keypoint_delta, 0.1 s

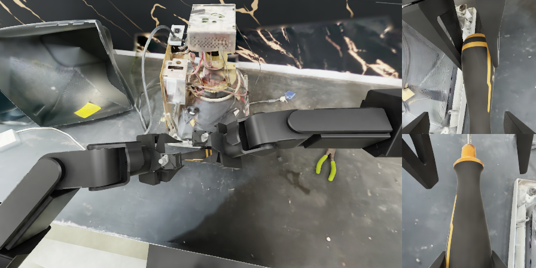R 10 402 166, -64 77 5, -8 -13 99, 30. L -55 375 158, 67 63 39, 7 47 -88, 55. Base. Camera 540, 0 87 50, 100 0 0

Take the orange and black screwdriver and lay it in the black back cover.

R489487499502500532507508472 L500500500500502496499498504 B500500500
